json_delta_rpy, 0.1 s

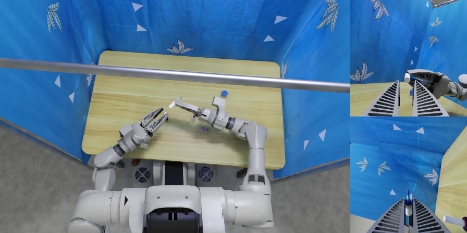R 454 -16 181, 33 93 13, 22 6 -97, 14. L 409 50 174, 65 -75 9, -75 -61 26, 31. Camera -5 -8 1299, 33 0 -94, 0 -100 0

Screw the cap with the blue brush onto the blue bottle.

{"right": {"position": {"x": -0.5, "y": 0.1, "z": 0.2}, "grip": 0.00}, "left": {"position": {"x": 4.3, "y": -5.7, "z": 0.8}, "grip": 0.27}}
